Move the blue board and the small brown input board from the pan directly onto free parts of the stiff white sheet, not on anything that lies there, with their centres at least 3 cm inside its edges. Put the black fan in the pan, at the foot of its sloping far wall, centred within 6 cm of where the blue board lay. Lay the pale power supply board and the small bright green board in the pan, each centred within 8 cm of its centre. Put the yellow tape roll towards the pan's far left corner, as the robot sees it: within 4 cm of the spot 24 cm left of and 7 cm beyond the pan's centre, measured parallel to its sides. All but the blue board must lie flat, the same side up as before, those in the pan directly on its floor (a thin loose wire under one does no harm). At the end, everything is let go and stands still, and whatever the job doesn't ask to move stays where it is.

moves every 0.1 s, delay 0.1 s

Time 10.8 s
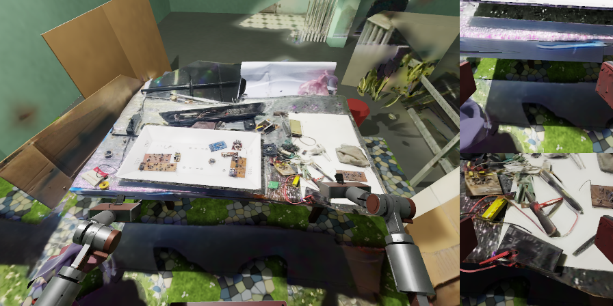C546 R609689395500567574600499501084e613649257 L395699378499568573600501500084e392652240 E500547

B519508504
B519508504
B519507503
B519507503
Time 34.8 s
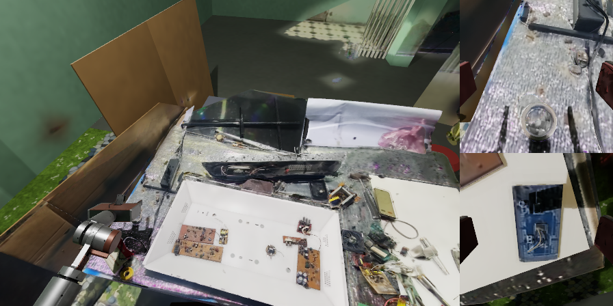C546 R738715258499600499580500440084e657636251 L395705374498568573600501502084e393658236 E500547

R500497500
hold
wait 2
R500499500500498499500e498501499
R499497502499493498500e494505497
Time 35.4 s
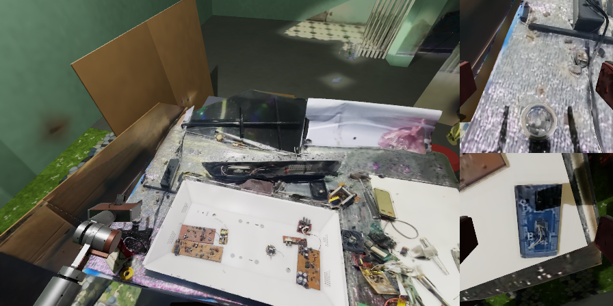C546 R738713258499600499580500440084e657636251 L395705374498568573600501502084e393658236 E500547

R497495506497486497500e490508495
R495493511495479495500e485512493
R489492519494473494500e480515490
R481493528494467494500e476517487
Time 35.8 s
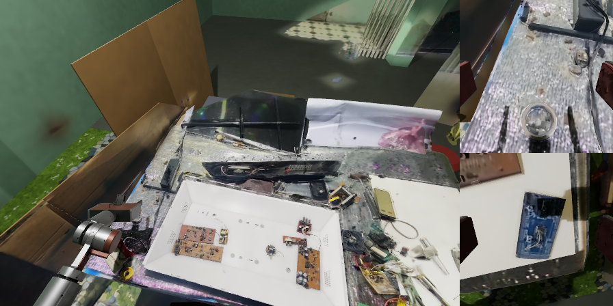C546 R737710263506600495593492463084e652640249 L395705374498568573600501502084e393658236 E500547

R471495536494462495500e473517484
R457498544494458497500e471517482
R442502549495455499500e469516479
R426506551496453500500e468515476
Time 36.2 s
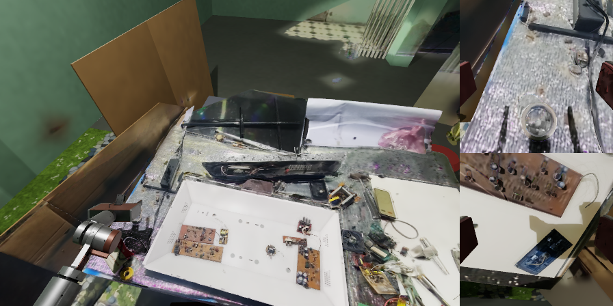C546 R721708280517598494596485524084e640647242 L395705374498568573600501502084e393658236 E500547

R412509549497452502500e468513474
R401510542497452504500e469511475
R395509534499455505500e471508476
R395507524500459507500e474506476
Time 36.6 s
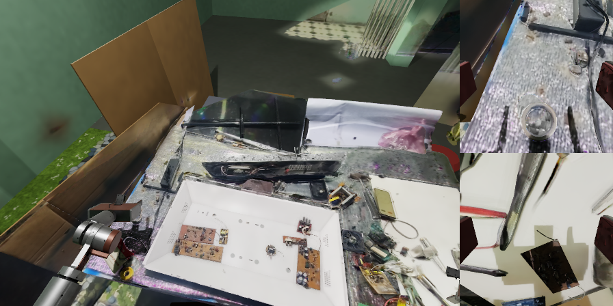C546 R682711299515599502556490582084e628652231 L395705374498568573600501502084e393658236 E500547

R402504514500463507500e478504480
R417502507501470506500e482502483
R437500502501478505500e487501487
R462499500500488503500e492501493
